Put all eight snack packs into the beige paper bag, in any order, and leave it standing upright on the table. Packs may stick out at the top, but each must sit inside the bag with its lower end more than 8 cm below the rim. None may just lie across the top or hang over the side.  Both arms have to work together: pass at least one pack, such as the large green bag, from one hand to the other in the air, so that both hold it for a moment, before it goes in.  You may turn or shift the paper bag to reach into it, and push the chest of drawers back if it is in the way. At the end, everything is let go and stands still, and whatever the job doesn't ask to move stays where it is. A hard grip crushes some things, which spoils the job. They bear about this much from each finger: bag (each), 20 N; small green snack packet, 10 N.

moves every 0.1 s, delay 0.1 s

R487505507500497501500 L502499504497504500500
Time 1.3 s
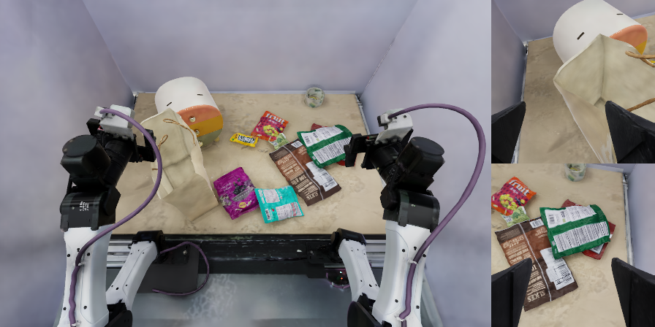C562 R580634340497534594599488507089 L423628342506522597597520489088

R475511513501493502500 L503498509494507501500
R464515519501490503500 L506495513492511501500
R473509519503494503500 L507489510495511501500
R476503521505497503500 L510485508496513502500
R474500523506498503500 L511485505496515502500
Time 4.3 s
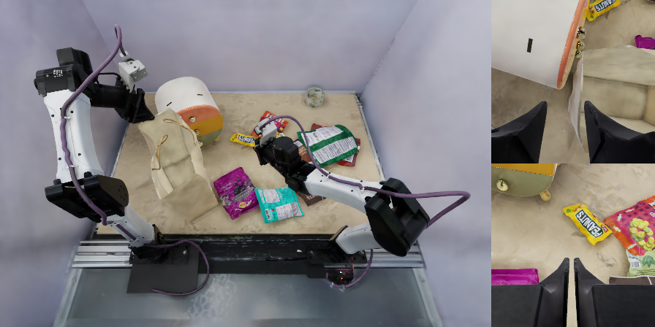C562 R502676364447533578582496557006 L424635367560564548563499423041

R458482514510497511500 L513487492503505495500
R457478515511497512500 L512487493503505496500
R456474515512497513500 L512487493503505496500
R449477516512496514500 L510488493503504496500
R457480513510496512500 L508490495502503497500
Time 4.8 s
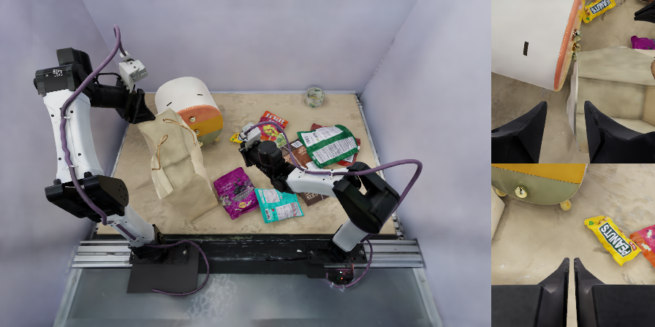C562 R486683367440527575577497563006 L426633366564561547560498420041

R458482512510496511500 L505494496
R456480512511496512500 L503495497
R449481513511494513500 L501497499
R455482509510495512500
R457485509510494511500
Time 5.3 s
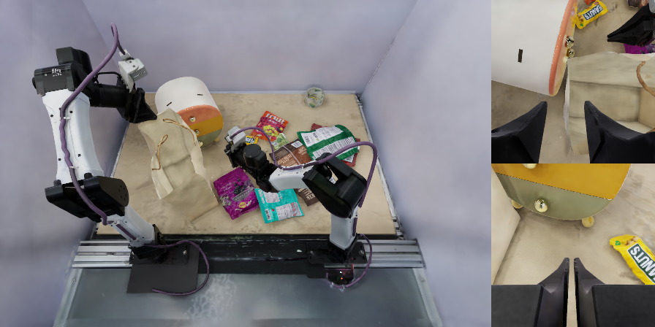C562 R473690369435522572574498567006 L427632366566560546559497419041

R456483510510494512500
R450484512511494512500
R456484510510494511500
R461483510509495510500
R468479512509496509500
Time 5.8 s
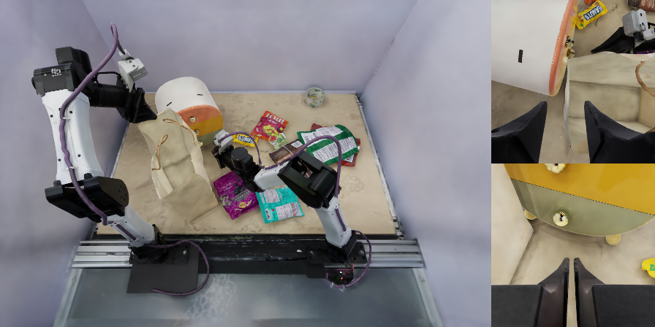C562 R461695371430516569570499571006 L427632366566560546559498419041

R470475515509497509500
R473476513508497508500
R477479511507497506500
R480480509507498506500
R482481508506498505500
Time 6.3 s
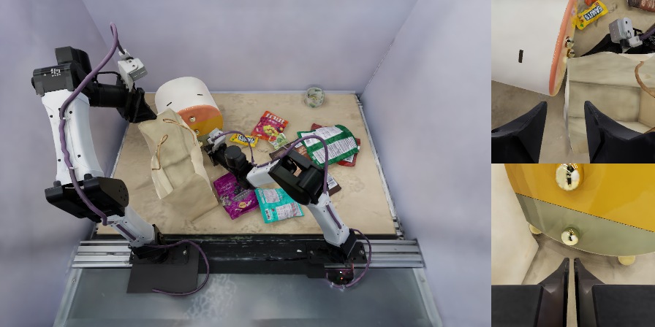C562 R454695376428511569569500572006 L427631366565560546559498419041

R483481508506498505500
R483481508506498505500
R483481508506498505500
R485482506505498504500
R488482504505499504500
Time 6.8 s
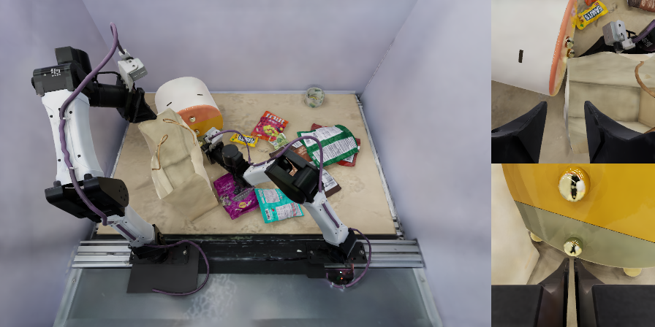C562 R451695378427509568568500573006 L427631366565560546559498419041

R490482503505499503500
R491482503505499503500
R491482503505499503500
R491482503505499503500
R492484502504499503500
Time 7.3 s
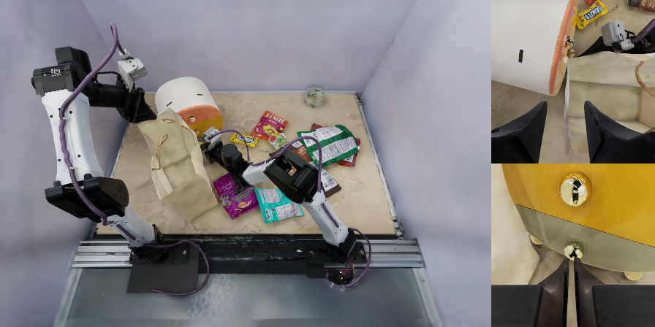C562 R450694378427508568568499573006 L427632366565560546559498419041

R494488501503499503500
R496490500502499502500
R498494500
hold
hold
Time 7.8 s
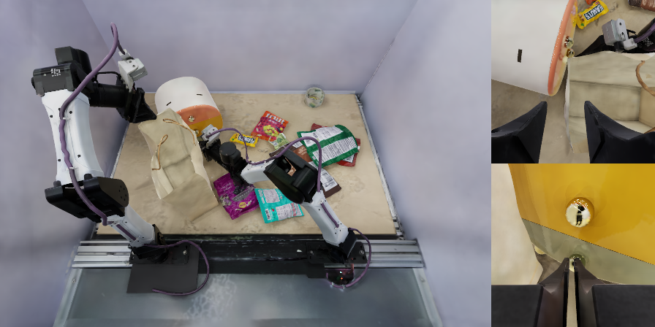C562 R448691379426504567567498574006 L427632366565560546559498420041

hold
R496501509 L504509502
R492501519 L507518503499500501500
R487501530 L510527505497500504500
R488506536 L510531507495500507500
R491511540497501497500 L508533510493499509500
R495513546497503496500 L505536510492498510500
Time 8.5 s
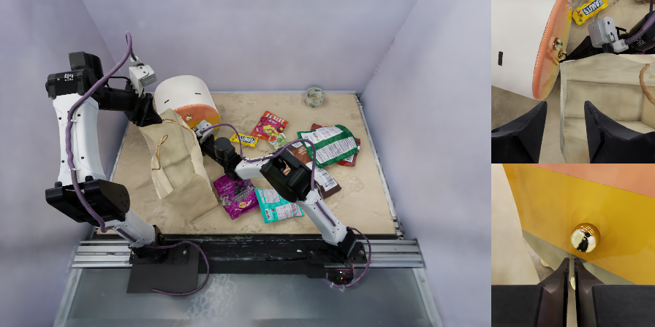C562 R439688384423500564564499577006 L431638366563565544557499418041

R498513550496504496500 L501529508493497507494
R500514552496505496500 L498522506494497504494
R506515541496505495500 L496516505496497502490
R508516539495506495500 L497514504496498501489
R508517536495505495500 L499513503496499500489
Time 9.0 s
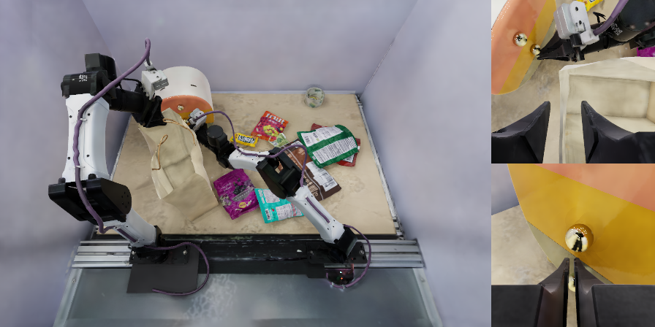C562 R433687396422498563563499578005 L432642368557570543559502419028

R506516538495505495500 L499513502496499499491
R510517532495506495500 L500513502496499499495
R514517531495506495500 L500510502497500499491
R515518529495506495500 L500506502498500500493
R514517530496506495500 L500503502499500500495
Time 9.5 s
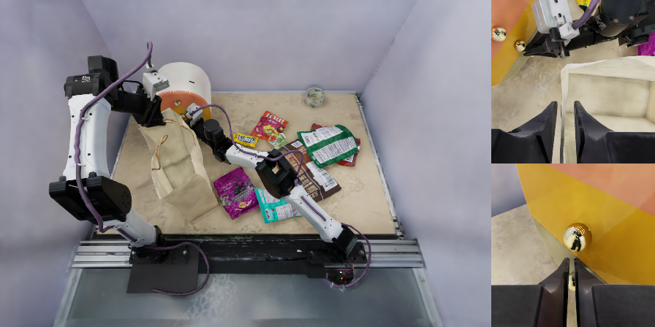C562 R429687402422499562562499578005 L431645368557571541559499420014

R515517530496507496500
R517516530495507495500
R517516530495507495500
R518516530495507495500
R519516529496507496500
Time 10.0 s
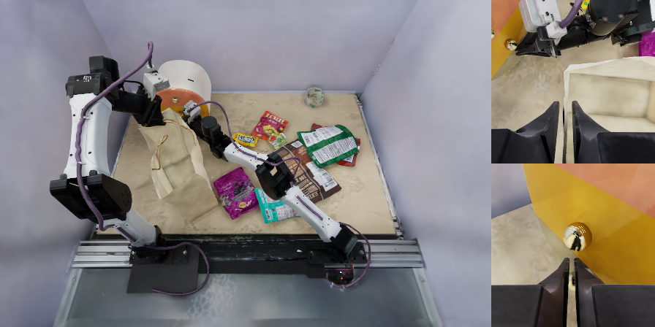C562 R427687405421499562562498579005 L431645368557571541560498420013

R520516526496507496500
R521516524496507496500
R522516522495508496500
R522516522496508496500
R522516522496508496500
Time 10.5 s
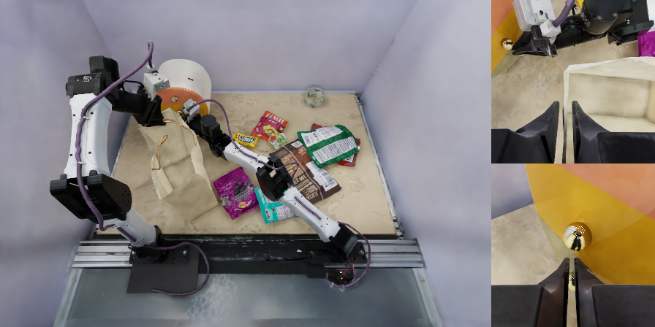C562 R426688406421499561562498579005 L431645368557571541559498420013

R522516522496508496500 L500499500500500500495
R521515521496507496500 L500499500500500500495
R519514519496507496500
R515511514497506497500
R507507507499504498500
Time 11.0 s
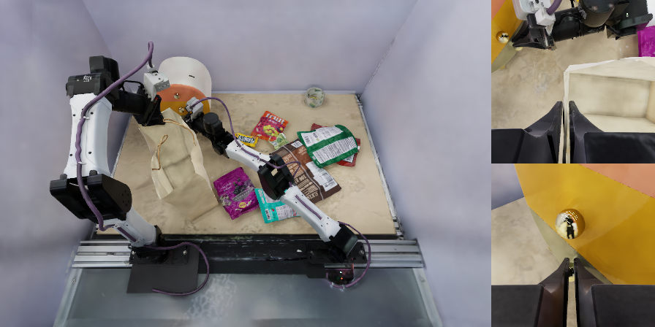C562 R433691413425504566566499575005 L431645368557571541559498420006

R499504499
R495503494 L500499500500500500495
R494503494 L500499500500500500495
R494503494
R494503494
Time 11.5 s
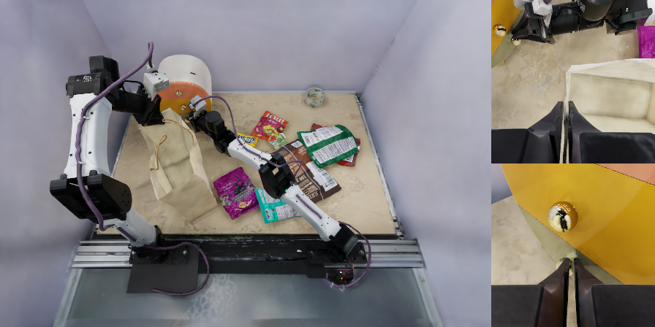C562 R433691414427504568568499573005 L431645368557571541559499420004

R495503494
R495503494 L501499499500500500504
R495503494499497500500
R496503495499497500500
R497503496
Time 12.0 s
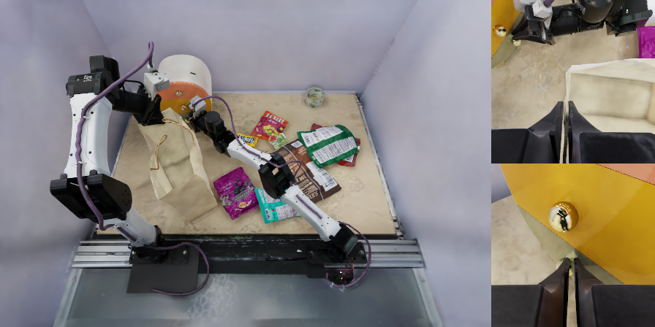C562 R433691414427504569569498573005 L432645369557571541559499419004

R497503496
R497503496
R497503497
R498503497
R498503498
R498503498
R498503498
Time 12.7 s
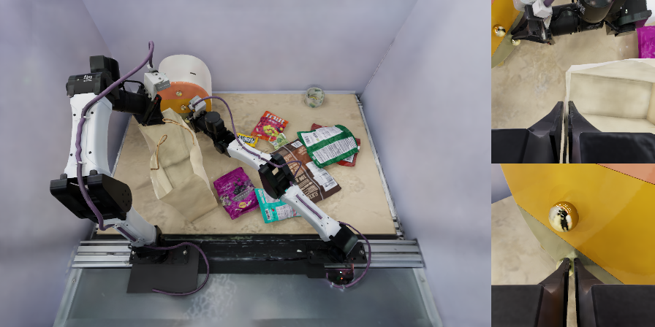C562 R433691414427503568568498573005 L432645368557571541559498420004

R499503498
R499502498
R499503499
R499503499
R499503499
R499502499
R499502499
R499502499
R499502499
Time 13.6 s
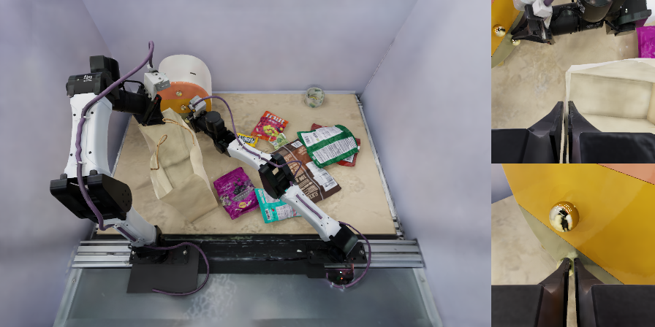C562 R433691413427503568568498574005 L432645368557571541559498420004

R499502499
R499502499
R500502499
hold
R500502499
R500502500
R500502499
R513500493499501496500 L487495499502498498500
R526497486499502493500 L474490498503496495500
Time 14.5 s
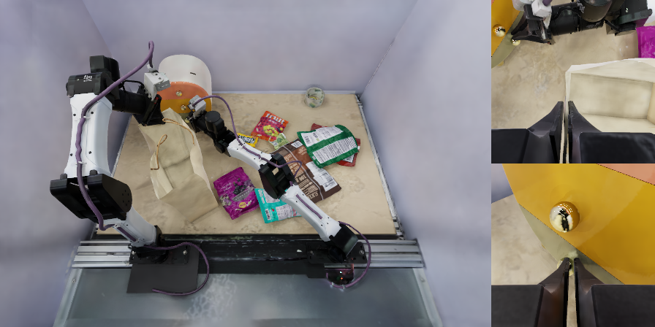C562 R433691413426502568568498574005 L432645368557571541559498420004

R538493480498503488500 L464485497505494493500
R532479488502504492500 L470485497505496494500
R531441500510505496500 L476486497506495493500
R520425509514504501500 L491490498505499494500
R514428512514504503500 L498492499504500495500
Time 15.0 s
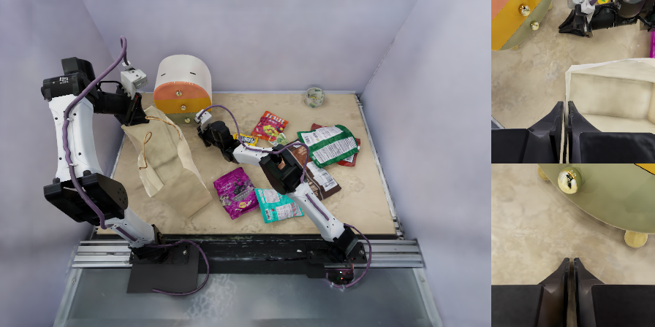C562 R445708401429530564566496575005 L419642368555568549568498427004

R506427517515504506500 L501494499503501496500
R519432513514505501500 L492493499504497495500
R532434509513506496500 L481492498506492494500
R530432511513506497500 L482492498506493494500
R520425518514506502500 L491494499505496495500
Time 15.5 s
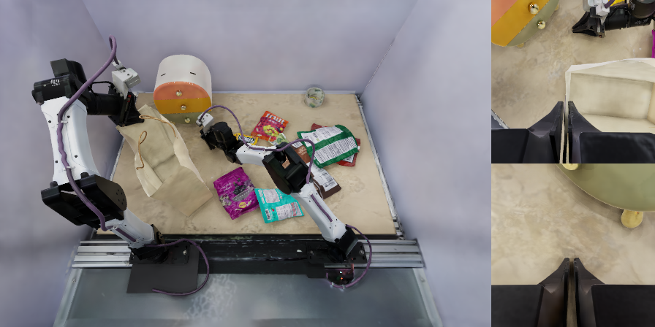C562 R451708398432536563565491575005 L413641366552565555574498433004

R509428522515505506500 L502495503504500496500
R521438515513506500500 L495497503504497494500
R534441509512506494500 L483497501505492493500
R546440506512507490500 L475495499507488492500
R536431513514507495500 L479494500506490494500
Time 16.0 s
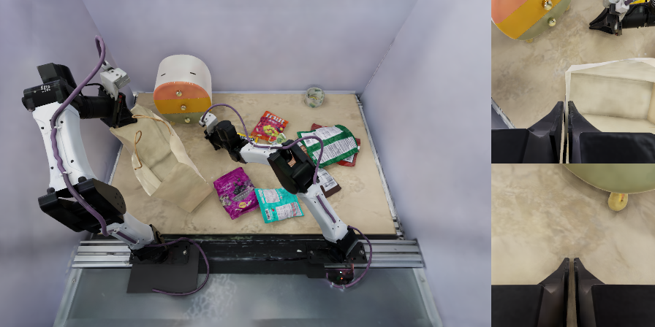C562 R459708395437544563565486575005 L408640365549562561579497439004

R521429520516506500500 L491494503506495496500
R524436516515506499500 L494495502507496495500
R534446508513506494500 L491498498508493493500
R547448503512507490500 L486498493509490492500
R539440509514507494500 L486494495509491493500
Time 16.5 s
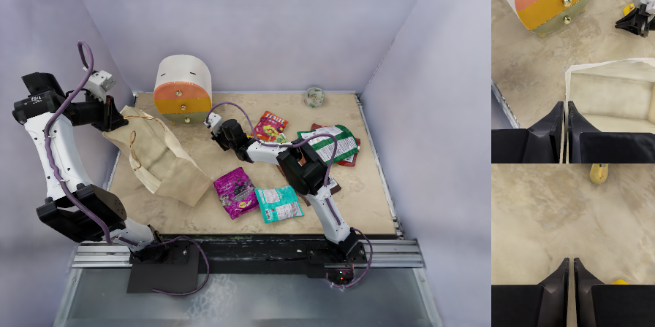C562 R470707392444552565564477573005 L402641363543558569586496449004

R539436511515507495540 L488492496511492493500
R540440510515507494540 L491494495511492492500
R547448504514507491540 L490499490511490491500
R541450506513506493517 L492497492510492493500
R541449507514506493512 L492494493512492494500
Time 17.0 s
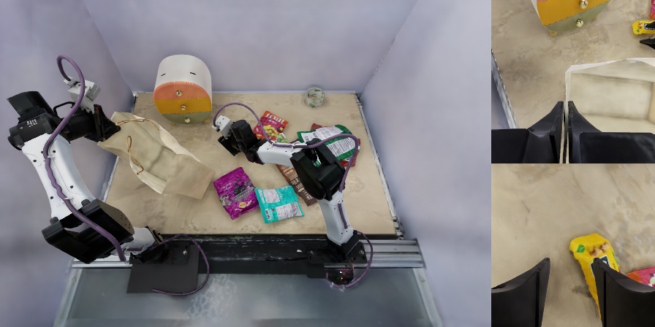C562 R484704387454558567562468571058 L398640357535550579593493463004

R542449507514506493500 L491494494512492493500
R548452503514507492500 L489498490512491492500
R540452505514506494500 L490497493510493493500
R540453506514506493500 L491496493511493494500
R541454506514506493500 L491496493511493494500
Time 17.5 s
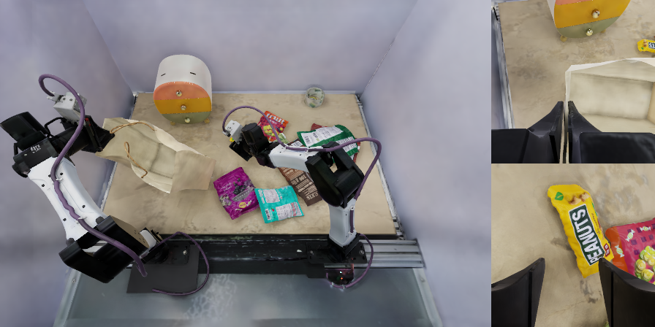C562 R498702383463562569560459569060 L395639352527539588596491475004

R547458502513506491500 L489500489512491492500
R541458505512506493500 L490498492510493494500
R541458505513506492500 L492498493510493494500
R542459504512505492500 L494498493510492494500
R548463500511505490500 L494503490509490492500
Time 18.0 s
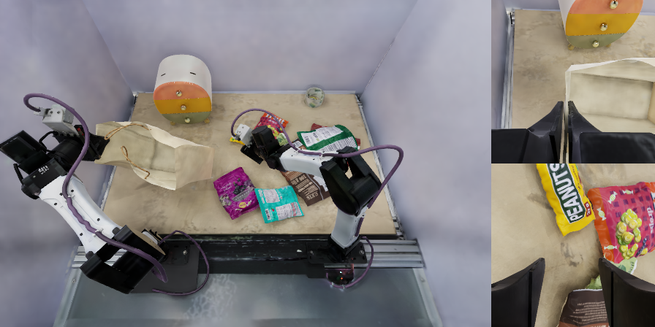C562 R513701377473566570556451567060 L392641347517529594598485487004

R541463503511505492500 L494501492508492494500
R541463504512505491500 L494500493508492494500
R542465502512504490500 L494503493508491493500
R548467499511504488500 L495508490507489491500
R542466502511505491500 L495505492506491493500
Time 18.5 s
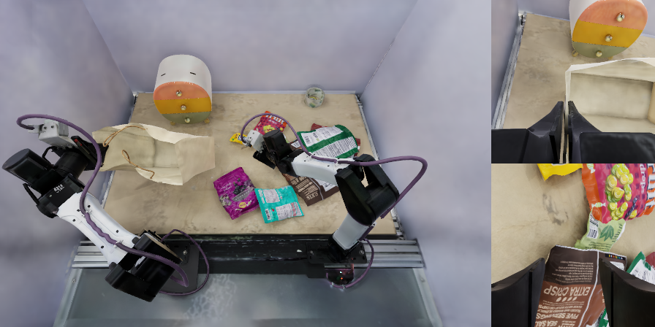C562 R528701371484570570550445567060 L392643342506521598597476499004

R542465503511505490500 L493503493506490494500
R543467502511505489500 L490505492506488494500
R549470498511505487500 L489510490506486492500
R543470500511505489500 L489508491505487493500
R543469500511505488500 L489507491505487493500
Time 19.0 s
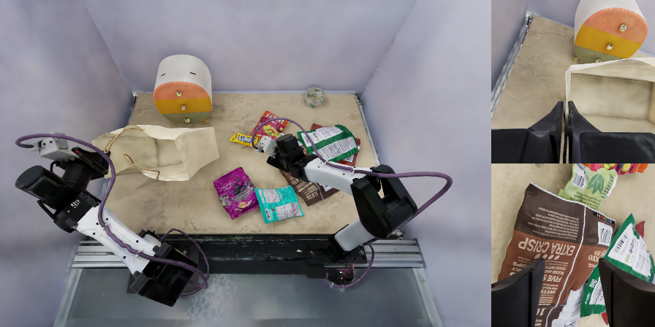C562 R543700366496571570545439565060 L393644337495515599594468509004

R543468500511505486500 L488508490505486493500
R549469497510505484500 L488512488505485492500
R543470499510505486500 L488510490505487493500
R543472499510505485500 L488511490505487493500
R544474498510506484500 L488514489505486493500
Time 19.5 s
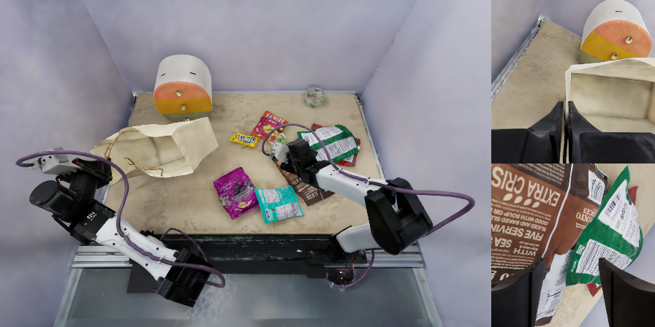C562 R558698361509571570536432564060 L393646332482510598589459521004

R548476495509506483500 L487518488504484492500
R543474498510506485500 L488515489504486493500
R536476501510505487500 L488511493503489495500
R530480504510504488500 L487513495502492495500
R526483505510504490500 L488513497501493496500
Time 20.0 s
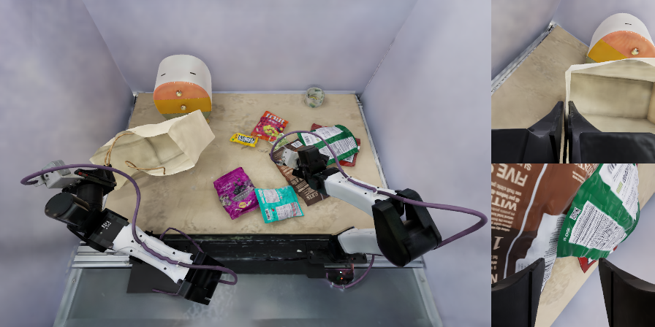C562 R570700356521570568528429565060 L392650329472508596583453529004

R523481508511504491500 L489511497501494498500
R519478512513504493500 L490508497501495500500
R516476514513504494500 L490507498501496500500
R515477513513504495500 L490507498501496500500
R515477512512504495500 L491507499501496500500
